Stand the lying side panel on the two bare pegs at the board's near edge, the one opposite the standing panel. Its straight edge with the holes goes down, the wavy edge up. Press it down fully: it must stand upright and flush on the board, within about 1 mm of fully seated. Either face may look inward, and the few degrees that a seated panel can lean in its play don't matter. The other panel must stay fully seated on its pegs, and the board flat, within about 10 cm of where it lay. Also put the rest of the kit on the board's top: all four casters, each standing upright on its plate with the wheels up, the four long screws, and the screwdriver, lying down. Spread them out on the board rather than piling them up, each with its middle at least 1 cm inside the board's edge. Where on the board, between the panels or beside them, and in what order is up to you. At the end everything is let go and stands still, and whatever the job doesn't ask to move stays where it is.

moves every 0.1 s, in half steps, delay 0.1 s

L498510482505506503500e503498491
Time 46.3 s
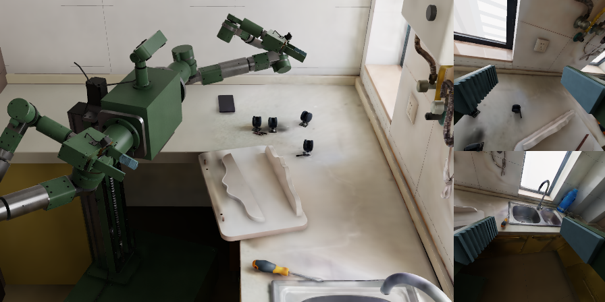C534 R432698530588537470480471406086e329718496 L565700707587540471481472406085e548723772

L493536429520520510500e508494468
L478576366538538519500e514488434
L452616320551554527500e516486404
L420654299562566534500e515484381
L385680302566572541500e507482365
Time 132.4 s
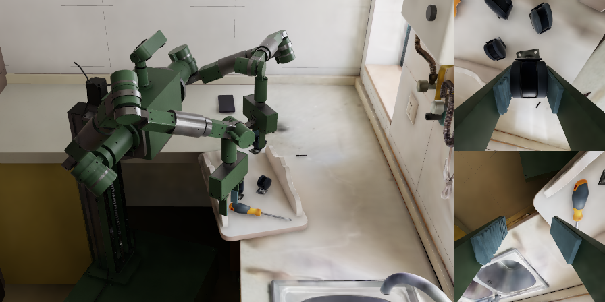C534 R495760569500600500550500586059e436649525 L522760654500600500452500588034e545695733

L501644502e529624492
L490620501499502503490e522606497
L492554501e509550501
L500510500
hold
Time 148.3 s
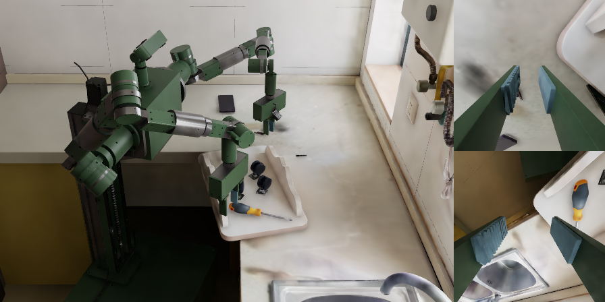C534 R495760569500600500550500586059e436649525 L537788720501600500438501422025e533716801

L501530565499452503500e451520561
L501518540501472502500e470512535
L501506515500490500500e489504512
hold
hold
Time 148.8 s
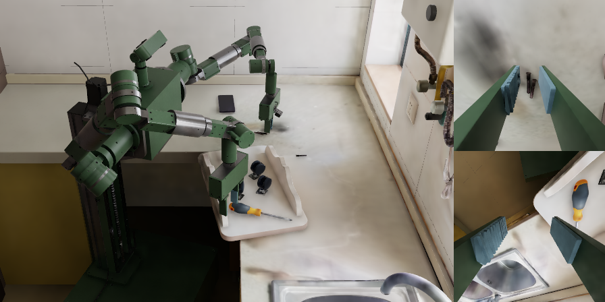C534 R495760569500600500550500586059e436649525 L537793731500600500464500407025e524720813

hold
hold
L500500500500500500535
L500500500500500500535
L500500500500500500520
hold
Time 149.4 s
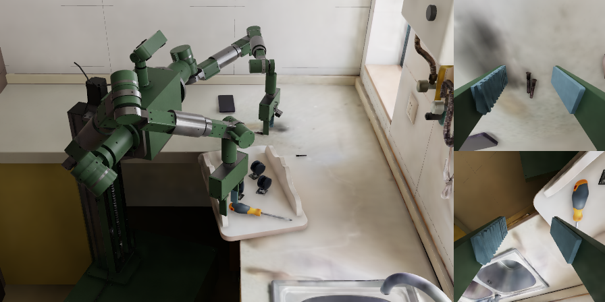C534 R495760569500600500550500586059e436649525 L537793731500600500464500407059e524720813

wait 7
Le500500500
L498500501500508500500e500500500
L496500499500516500500e500500500
L496500499500522500500e500500500
L494498500500528500500e500500500
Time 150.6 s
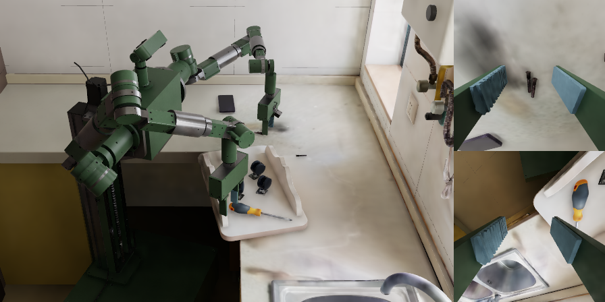C534 R495760569500600500550500586059e436649525 L537793731500600500457500410060e524720813

L494498500500534500500e500500500
L492498501500540500500e500502500
L489498499500542500500e500502500
L489498499500546500500e500500500
L489498499500550500500e500500500
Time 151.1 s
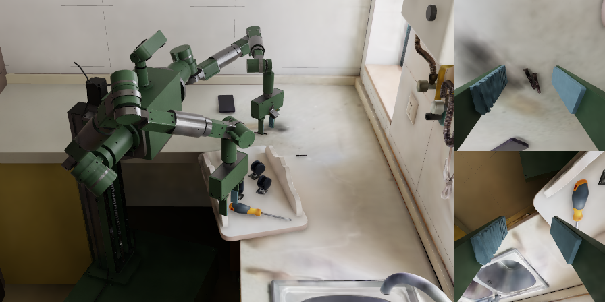C534 R495760569500600500550500586059e436649525 L535793731500600500427500431060e524720813

L489498499500552500500e500500500
L490498501500554500500e498500501
L490498501500554500500e498500501
L487498500500554500500e500500500
L487496500500554500500e500502500
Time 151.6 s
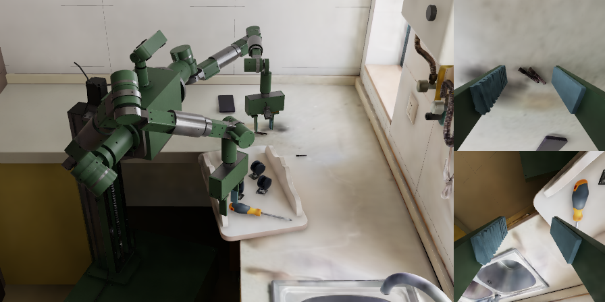C534 R495760569500600500550500586059e436649525 L532792731500600500403500476060e524720813

L490496501500552500500e500502500
L490498501500550500500e500500500
L490500501500548500500e500500500
L490498501500544500500e502500499
L492498501500540500500e502500499
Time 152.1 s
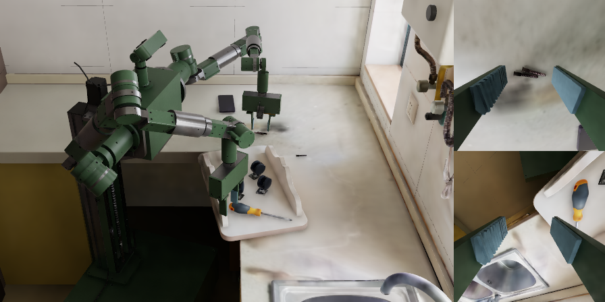C534 R495760569500600500550500586059e436649525 L529792731500600500403500524060e523721814

L494498500500536500500e501500497
L494500500500530500500e501500497
L494500500500522500500e501500497
L496500501502516499500e501500497
L498500501500510500500e501500497
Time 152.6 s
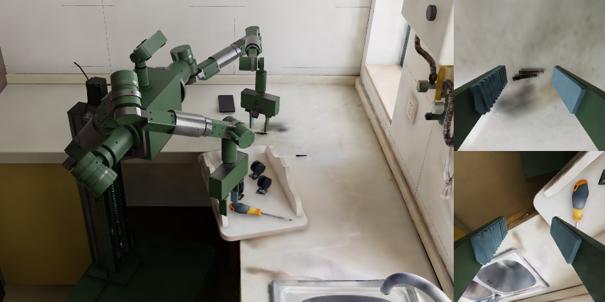C534 R495760569500600500550500586059e436649525 L528791731500600500414500550060e523721814

Le500500500
hold
hold
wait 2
L500506500
L498514501500502500500
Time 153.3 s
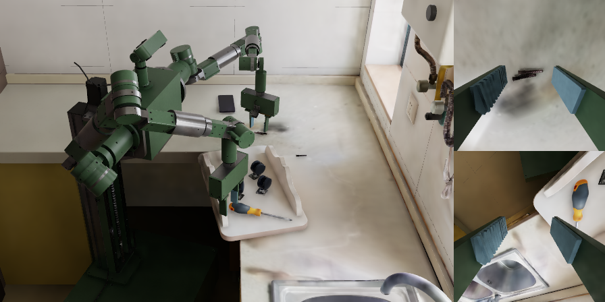C534 R495760569500600500550500586059e436649525 L527791731500600500415500553060e523721814

L498520501
L498522501500504500500
L498522501
L498524501
L498522501
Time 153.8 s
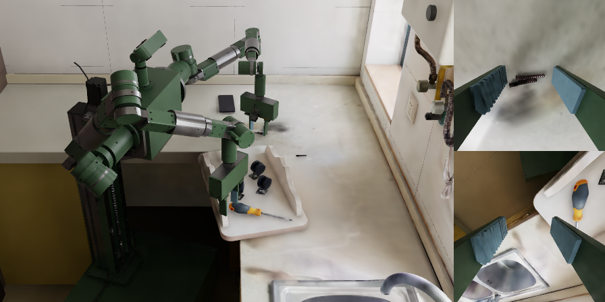C534 R495760569500600500550500586059e436649525 L527796731500600500417500555060e523723814

L500518500
L500510500500500500477e501518497
L500504500500500500477e501514497
L500500500500500500490
L500500500500500500495
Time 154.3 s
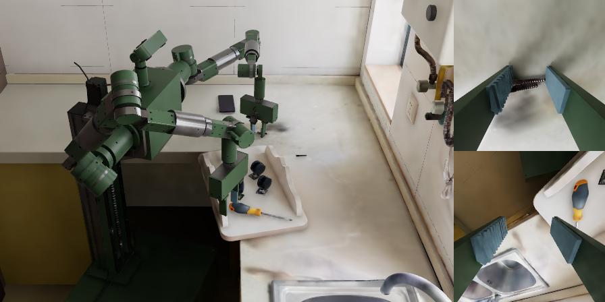C534 R495760569500600500550500586059e436649525 L527799731500600499417500555042e523725814

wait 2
L500500500500500500506
hold
L500492500
L500484500
L500480500
